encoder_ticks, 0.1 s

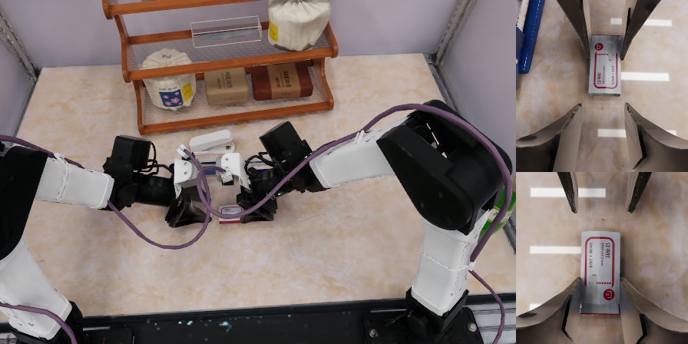R joints 37 107 51 2 -38 -40, 261 4 21, -1 78 -63, 100 0 -2, 38. L joints -20 100 36 12 58 46, 263 77 39, 2 -91 -41, -100 -3 2, 44. Camera -128 -8 745, 56 -3 -83, -6 -100 0
2474,3264,2632,2072,1611,1592,38,1826,3182,2460,2188,2711,2569,44

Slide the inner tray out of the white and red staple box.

2474,3264,2632,2072,1611,1592,36,1827,3182,2462,2187,2718,2572,45
